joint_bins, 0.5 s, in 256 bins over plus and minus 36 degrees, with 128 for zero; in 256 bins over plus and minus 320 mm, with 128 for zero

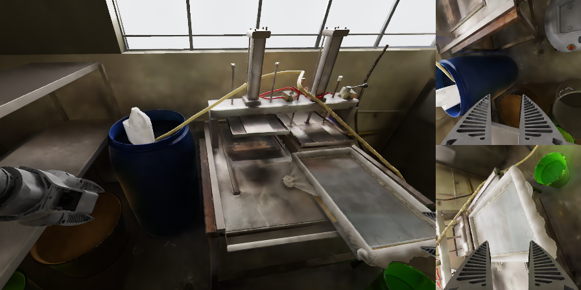R joints -130 -23 63 -147 156 10 -41, 294 -543 244, 67 -21 -71, -68 20 -70, 80. L joints 138 60 -86 -164 12 38 -66, 340 357 309, 51 7 -86, -86 13 -50, 59. Base. Camera 54 25 712, 81 0 -59, 0 -100 0

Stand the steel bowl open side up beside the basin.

128 128 128 129 128 128 127 170 128 122 130 130 128 131 132 128 128 128 128
